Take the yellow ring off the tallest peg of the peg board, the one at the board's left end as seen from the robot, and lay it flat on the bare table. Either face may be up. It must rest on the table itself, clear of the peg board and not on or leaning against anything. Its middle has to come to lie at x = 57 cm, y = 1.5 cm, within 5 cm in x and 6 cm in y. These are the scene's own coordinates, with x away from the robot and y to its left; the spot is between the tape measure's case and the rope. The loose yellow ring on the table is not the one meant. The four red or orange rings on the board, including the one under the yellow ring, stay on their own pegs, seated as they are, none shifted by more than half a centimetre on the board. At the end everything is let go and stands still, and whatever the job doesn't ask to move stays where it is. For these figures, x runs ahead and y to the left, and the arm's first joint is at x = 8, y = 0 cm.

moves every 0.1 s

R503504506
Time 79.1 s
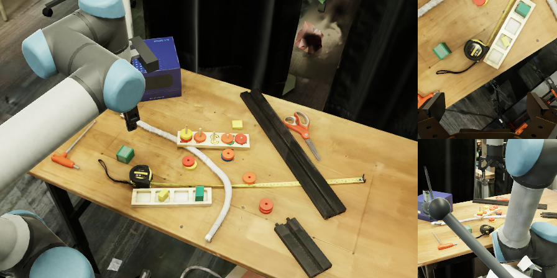C547 R455684435500600503551503414085

R507508511
R515518526500503500494
R522527538500506500494
R530538552499512500487
R536548562499518501487
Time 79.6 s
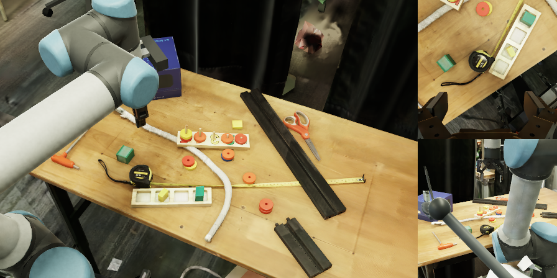C547 R460690444500600503546503411079

R540555569498524501487
R542560572498529501487
R542565573498532501487
R541568572498534500488
R540572570498533500493
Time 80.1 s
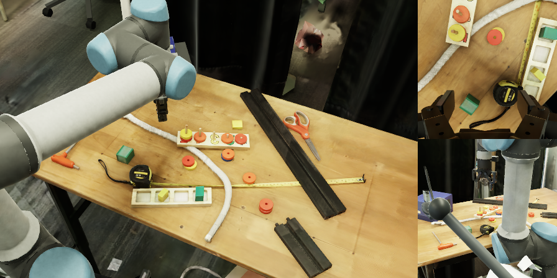C547 R473707465500600501518501402063

R538575568498531500494
R534574561499526500500
R530572554499520500500
R523561541499514500500
R517549531499508501500
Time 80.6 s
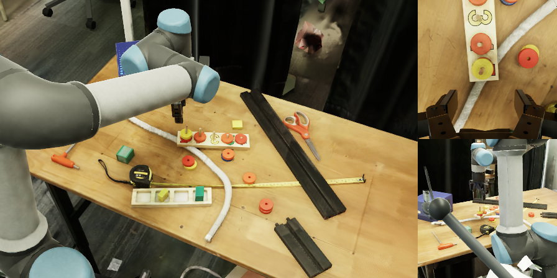C547 R483728483501600500492500400060

R510534520500504501500
R506521512
R502512506
R500507503
R500504501
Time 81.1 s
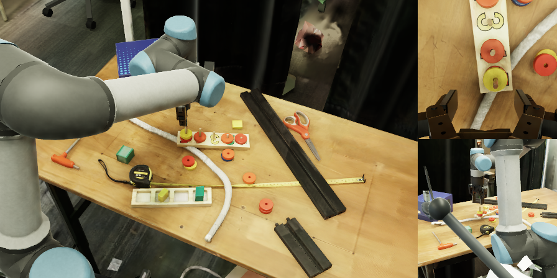C547 R485734487500600501490501401060

R499503500
R499502500
R499502500
hold
hold
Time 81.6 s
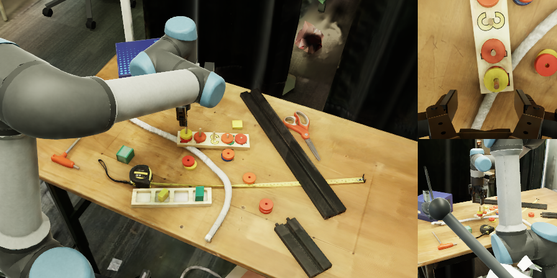C547 R485735487500600500490500401060

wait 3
R501502497
R502505494
R504513491498496502500
R505521488497492504500
R504527488497491505500
R503531490497490506500
R502529492497492504500
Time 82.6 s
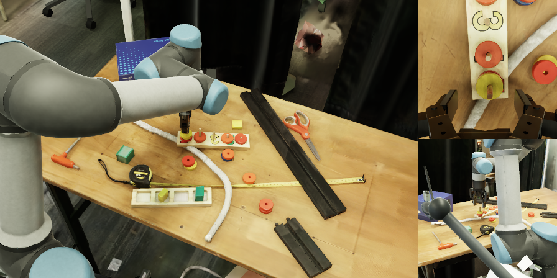C547 R486740484496600498497498400060

R501526494498495503500
R501522496499497502500
R501518497
R501513497
R501509497
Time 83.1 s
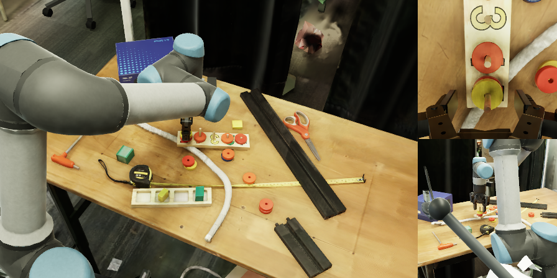C547 R486746484494600497501497400060

R501505497
R501503498
R501502498
R501502498
R501501499
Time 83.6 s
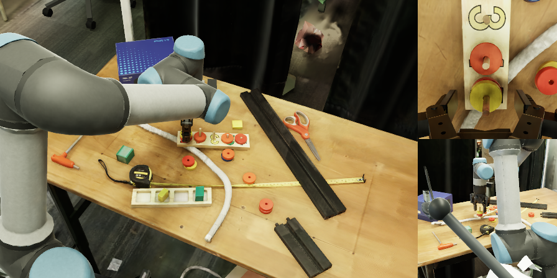C547 R486747483494600497501497400060

hold
hold
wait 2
R500500500500500500460
R500500500500500500460
R500500500500500500460
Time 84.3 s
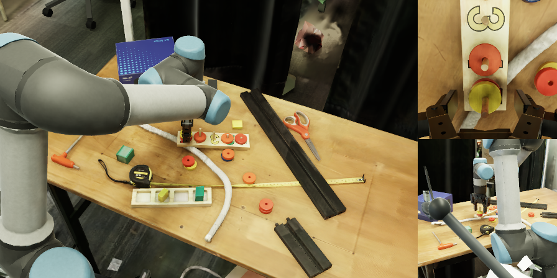C547 R486748483494600497501497400053

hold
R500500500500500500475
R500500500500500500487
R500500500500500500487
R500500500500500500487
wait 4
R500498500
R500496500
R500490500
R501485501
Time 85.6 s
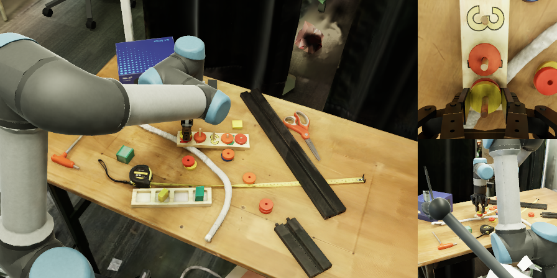C547 R486747483494600496501496400033

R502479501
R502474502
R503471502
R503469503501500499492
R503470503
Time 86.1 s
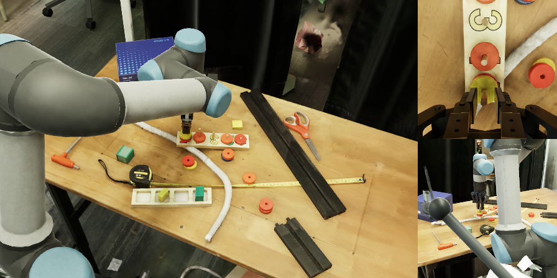C547 R486741483493600496501496400020

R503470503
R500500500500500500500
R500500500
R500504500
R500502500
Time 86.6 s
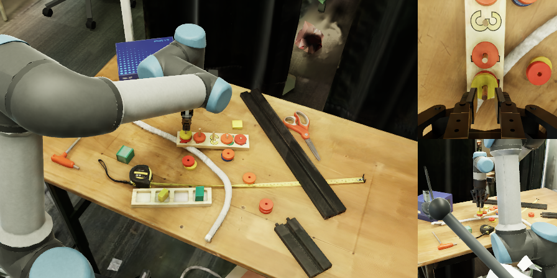C547 R486739483493600496501496400020

hold
hold
hold
R500500500500500500540
R500500500500500500540
R500500500500500500540
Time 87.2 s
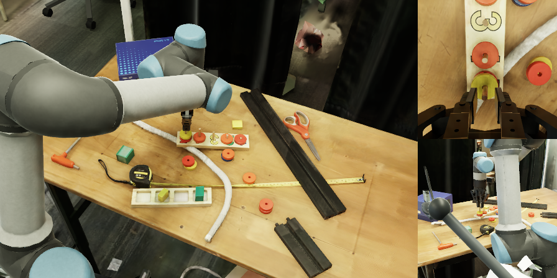C547 R486739483493600496501496400027

R500500500500500500540
R500500500500500500526
R500500500500500500511
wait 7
R500504500
R499507500
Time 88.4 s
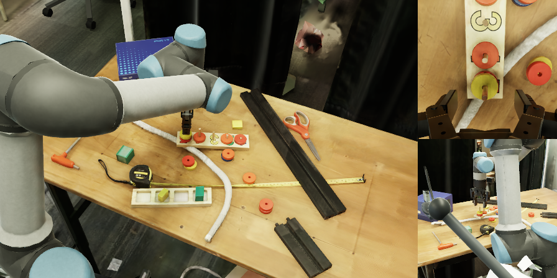C547 R486739483493600496501496400060

R499514500500500499500
R499520500500501498500
R498522500
R498522500
R498519500
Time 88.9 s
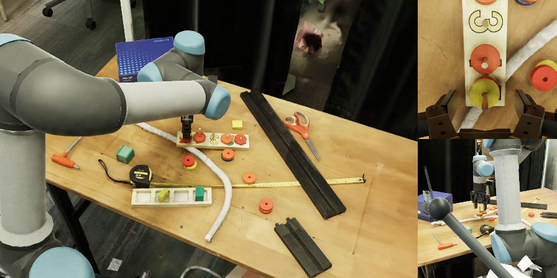C547 R486745483495600496500496400060

R498516500
R498511500
R498507500
R498504500
R498503500
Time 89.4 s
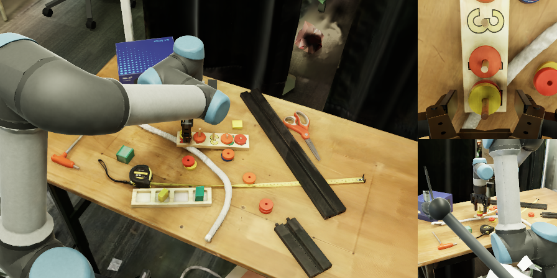C547 R486748483495600496500496400060

R498502500
hold
hold
hold
hold
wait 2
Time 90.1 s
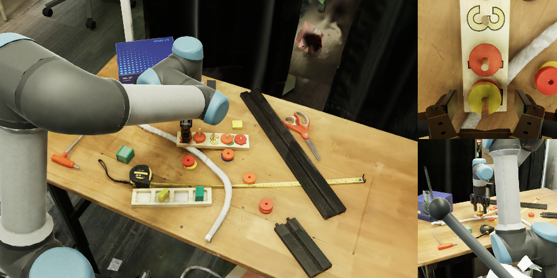C547 R485748483495600496500496400060

R500499500500500500460
R500499500500500500460
R500499500500500500460
hold
R500499500500500500475
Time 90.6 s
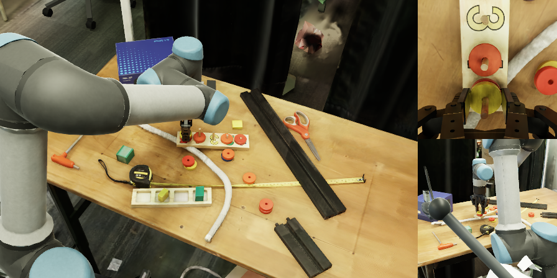C547 R485748483495600496500496400033

R500499500500500500487
R500499500500500500487
R501499500500500500487
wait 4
R501497501
R501495501
R501490501
R501485501
R501480501
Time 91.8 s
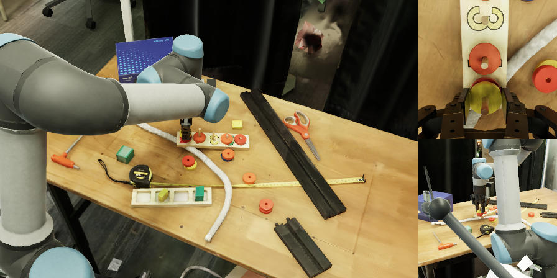C547 R485746483495600495500495400033

R502476502
R502474502
R502473502
R502473501
R502474501
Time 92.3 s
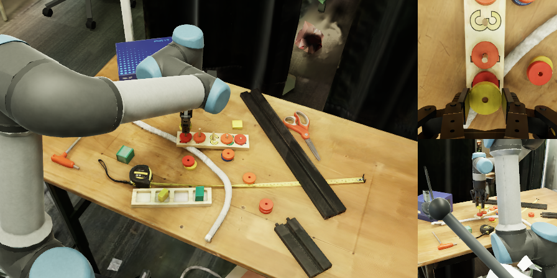C547 R486739483495600495500495400033

R502479501
R502483501
R502488501
R502492501
R502495501
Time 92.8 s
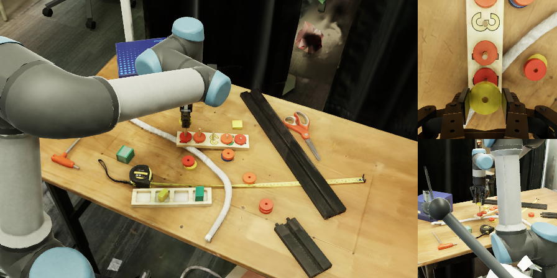C547 R486735483495600495500495400033

R501497500
R501498500
hold
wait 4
R495500498
R489500495
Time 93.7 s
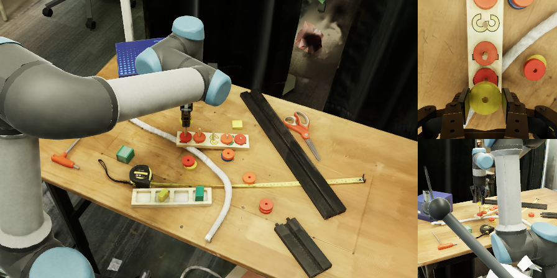C547 R486734483495600496500496400033

R474500487501500499490
R460501480502500498490
R447509474503500497490
R439517470503500496490
R444532472503500496490
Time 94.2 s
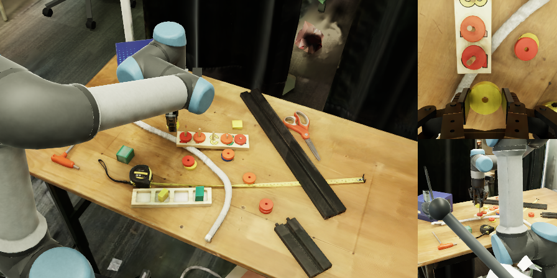C547 R475735478498600498499498400033

R452544476502500497490
R465550482
R475552488
R484546492
R489541494
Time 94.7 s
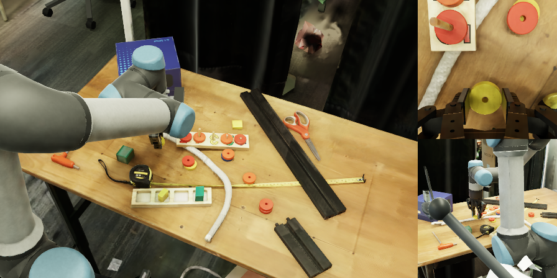C547 R466747473500600501499501400033

R492533496
R494526496
R495521497
R495518497
R495514497
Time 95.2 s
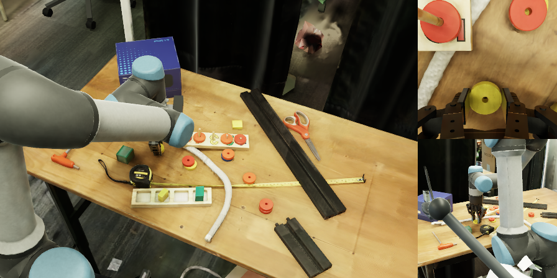C547 R465753473501600501499501400033

R495511497
R496508497
R496507497
R496506498
R497504498
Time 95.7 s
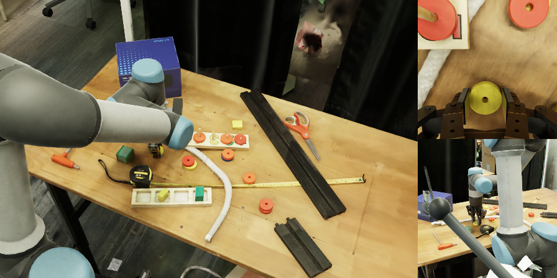C547 R465755472500600500499500400033

R498502499
hold
hold
hold
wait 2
R501499500500500500522
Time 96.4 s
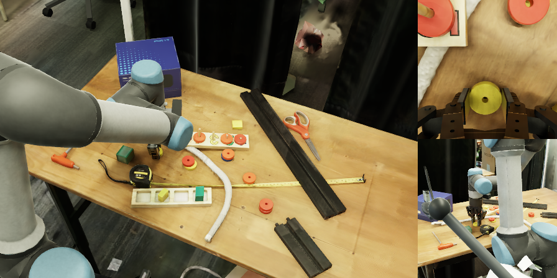C547 R464756472500600500499500400033

R501498501500500500522
R501498501500500499522
R501498501501500499522
R501498501501500499513
R501498501
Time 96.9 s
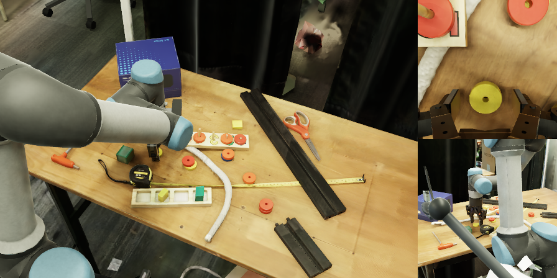C547 R464756472500600500499500400055

R500492501501500500505
R500486500500500500505
R499469500500500500505
R499453500500500500505
R500440500
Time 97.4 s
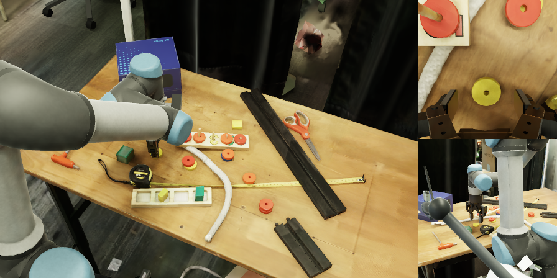C547 R464749472500600500499500400060

R500432500
R500439500
R499448500
R499465500
R500478500
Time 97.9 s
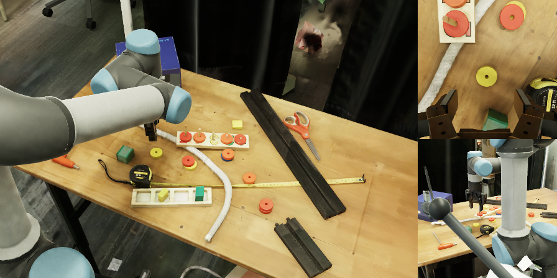C547 R464733472501600500499500400060

R500488500
R500494500
R500497500
hold
hold
